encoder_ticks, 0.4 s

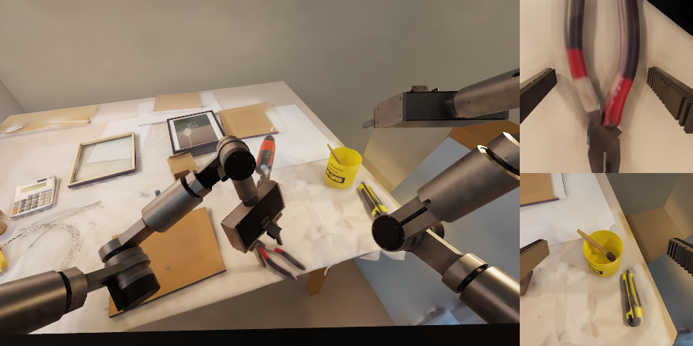R joints 166 -110 -74 -112 -33 130 -28, 580 -290 300, 76 0 -65, 0 -100 0, 92. L joints -132 -114 141 -75 -41 108 57, 427 -25 16, -22 -27 -94, -79 62 1, 70. Torso joints 618. Base. Head 0 45. Camera 144 4 573, 72 -1 -69, -2 -100 -1
3933,793,1201,769,1675,3524,1728,92,546,746,3650,1189,1578,3282,2698,70,618,0,0,2048,2048,2560

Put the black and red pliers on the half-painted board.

3933,793,1201,769,1675,3524,1728,92,546,746,3650,1189,1577,3283,2698,19,618,0,0,2048,2048,2559
